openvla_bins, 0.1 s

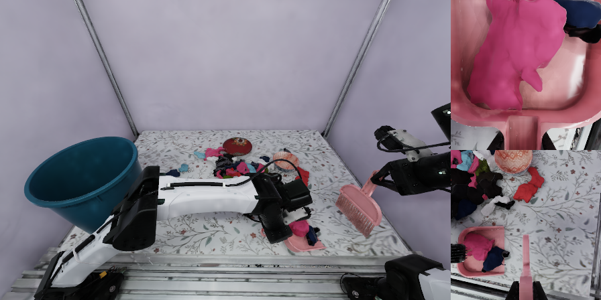R 370 70 395, -11 31 94, 98 -13 16, 7. L 161 257 522, 32 68 66, 23 62 -75, 25. Camera 579, -1 -77 -64

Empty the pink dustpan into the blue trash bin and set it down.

132 127 128 127 130 129 0 128 128 128 128 128 128 0
